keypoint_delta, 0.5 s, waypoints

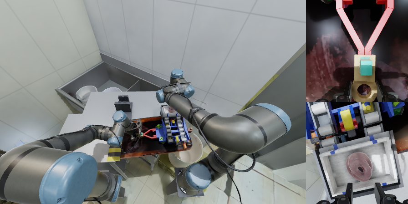R 167 772 615, 2 100 -1, -99 2 15, 35. L -110 904 400, 27 96 4, 11 1 -99, 38. Camera 951, 2 77 63, 100 -2 0

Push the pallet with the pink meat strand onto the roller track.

R497515540500500514509501489 L500500501496499537505500460
